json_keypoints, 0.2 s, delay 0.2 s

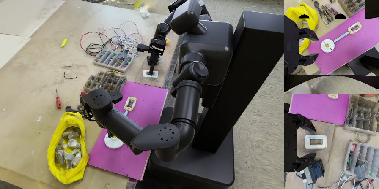R 268 -211 47, 14 2 -99, 16 -99 1, 94. L 330 403 169, 0 0 -100, -83 55 0, 62. Camera 30 816 995, 19 -63 -75, -96 -29 0
{"right": {"points": [250.9, -213.5, 165.7, 258.6, -155.2, 46.5, 277.2, -267.8, 47.3]}, "left": {"points": [330.4, 403.3, 289.3, 296.1, 425.5, 169.2, 364.4, 380.0, 169.3]}}

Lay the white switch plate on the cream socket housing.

{"right": {"points": [252.5, -211.7, 151.0, 260.0, -153.4, 32.0, 278.5, -265.4, 32.4]}, "left": {"points": [330.5, 403.7, 289.4, 296.3, 425.7, 169.3, 364.7, 380.2, 169.6]}}
